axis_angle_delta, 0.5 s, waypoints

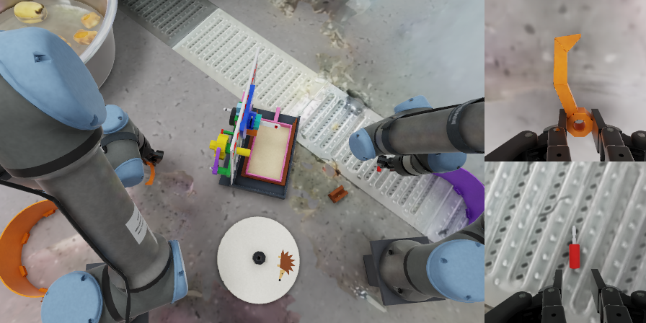R 316 -454 72, 24 -10 -97, -37 -93 0, 28. L 399 338 40, 0 -5 -100, 19 98 -5, 24. Camera 43 84 973, 34 -6 -94, -8 -100 3

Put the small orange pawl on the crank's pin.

right position: 0.0 0.0 0.0; gripper: 2.9
left position: 1.4 -4.7 1.5; rotation: -0.83 0.34 -0.44 23.4; gripper: 0.0
